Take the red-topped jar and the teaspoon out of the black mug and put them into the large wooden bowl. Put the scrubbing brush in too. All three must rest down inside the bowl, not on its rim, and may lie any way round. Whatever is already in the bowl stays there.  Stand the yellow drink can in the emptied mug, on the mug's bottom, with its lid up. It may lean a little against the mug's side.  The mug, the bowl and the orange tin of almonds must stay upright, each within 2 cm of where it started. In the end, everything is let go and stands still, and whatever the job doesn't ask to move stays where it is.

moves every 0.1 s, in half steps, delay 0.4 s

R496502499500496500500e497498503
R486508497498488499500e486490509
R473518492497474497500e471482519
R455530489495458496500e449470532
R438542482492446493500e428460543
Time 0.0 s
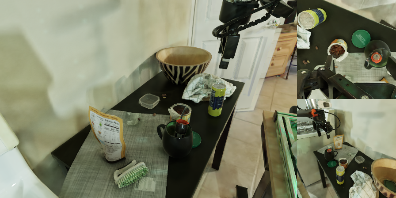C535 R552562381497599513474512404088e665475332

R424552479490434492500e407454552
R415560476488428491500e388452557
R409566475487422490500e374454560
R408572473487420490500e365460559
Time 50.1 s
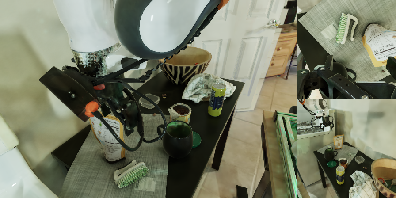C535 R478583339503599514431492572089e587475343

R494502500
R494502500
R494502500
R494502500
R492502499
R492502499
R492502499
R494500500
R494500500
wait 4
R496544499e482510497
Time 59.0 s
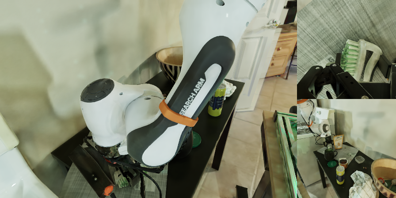C535 R476636339503599514432492573064e565495335

R501392503
R504388506
R506386507
R505384510
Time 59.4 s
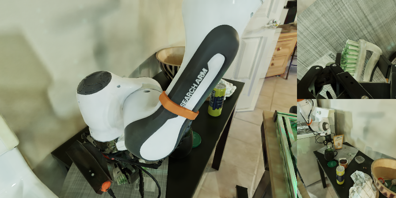C535 R476628339504599513433493574064e568492336

R504378512
R503374514
R499368514504494501490
R496364516504494501490
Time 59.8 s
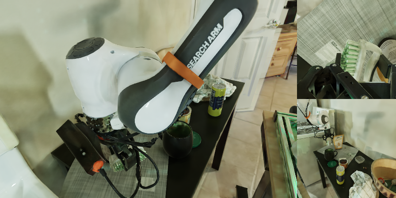C535 R476611337504599512434494575064e575485337

R492382514504494501490
R488402515506492500490
R485440516506492500490
R483472517506492500490
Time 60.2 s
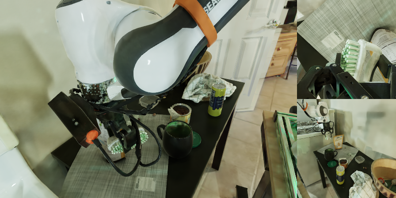C535 R478592337504599511435494575064e584478339

R481494516506492500490
R480502518506492500490
R478502517506494500490
R478502517506494500490
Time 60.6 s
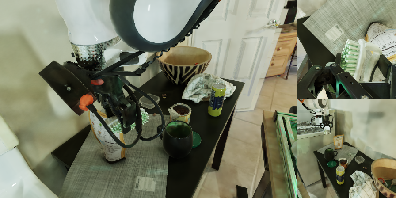C535 R479580337504599511435494575064e589475341

R480502514506494500490
R482502508
R487502501
R492502499
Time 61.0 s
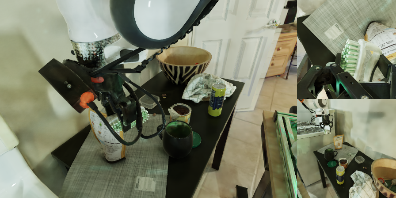C535 R478580338504599512434494575064e589475341

hold
hold
hold
R504498501
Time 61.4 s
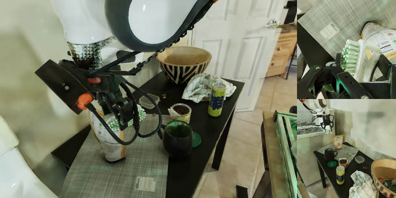C535 R476580339503599514432492573064e587475340

R504498501
hold
hold
hold
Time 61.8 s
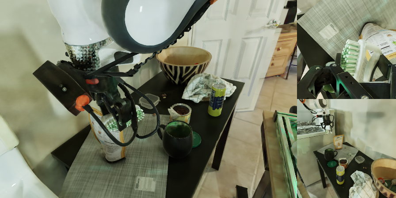C535 R476580339503599514432492573064e587476340

hold
hold
hold
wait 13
R496500505e499500502
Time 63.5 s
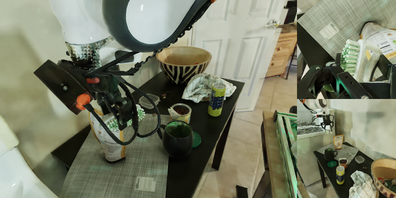C535 R476580339504599514432492573064e587476340

R492504525497500501490e495502507
R484506558497498501490e490504515
R478510596496496500490e484508524
R471514635495496502490e476512534
R467520667493494502490e470516544
R469528696492492503490e465522553
R473534719490492503490e460528559
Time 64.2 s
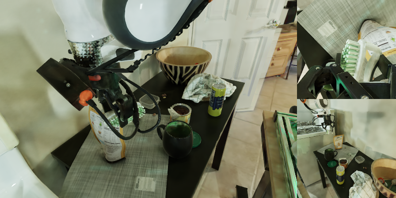C535 R476580346504599514431493572064e587476342

R482536742492490505490e457532567
R496536760493490506490e458536576
R514536774495488507490e461538584
R537534782495488507490e465540590
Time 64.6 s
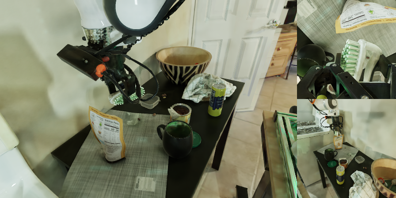C535 R476581375504599512428494570064e586476350

R559534786498488506490e472542594
R535528698498492506490e476536568
R548528697500490506490e481538572
R566528701502488505490e486540574
